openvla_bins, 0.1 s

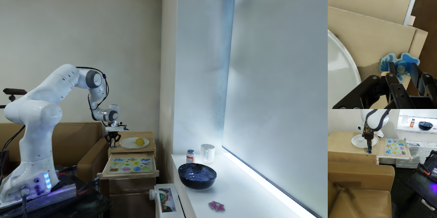R -434 307 1372, -7 99 12, -94 -3 -33, 29. Camera 506, 0 -99 -13

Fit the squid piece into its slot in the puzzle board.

128 128 128 128 129 128 1
